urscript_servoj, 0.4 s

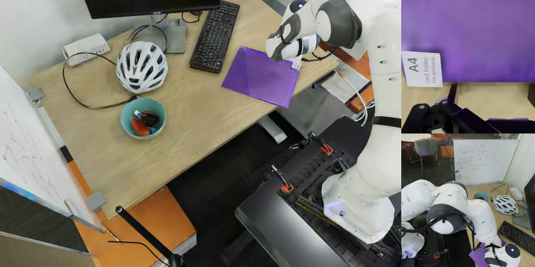R joints -18 51 -13 -106 4 170 33, 564 -364 3, 12 -23 -97, 89 46 0, 88. Camera 121 510 987, 34 -30 -89, -65 -76 1
servoj([-0.3118, 0.8933, -0.2351, -1.8552, 0.0644, 2.9603, 0.5692])
rq_move(0)

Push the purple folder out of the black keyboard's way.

servoj([-0.3097, 0.8860, -0.2374, -1.8632, 0.0628, 2.9593, 0.5750])
